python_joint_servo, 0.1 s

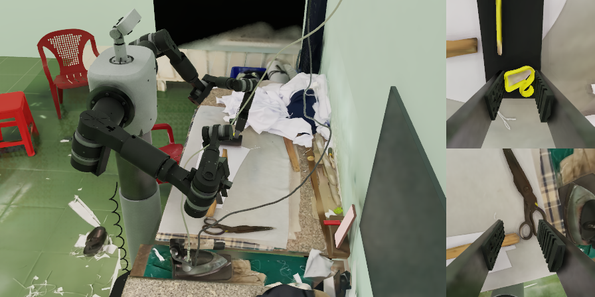R joints -20 71 9 -108 61 101 102, 395 -202 133, 20 -7 -98, -31 -95 0, 39. L joints -113 -65 134 -111 -48 117 125, 408 380 55, -24 0 -97, 2 100 0, 31. Camera 541 -1560 1297, -9 82 -56, 99 10 0
right.servo_j([-0.353, 1.233, 0.161, -1.886, 1.058, 1.759, 1.778])
right.gripper.move(0.039)
left.servo_j([-1.978, -1.138, 2.339, -1.941, -0.835, 2.047, 2.180])
left.gripper.move(0.031)

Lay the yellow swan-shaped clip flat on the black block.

left.gripper.move(0.050)
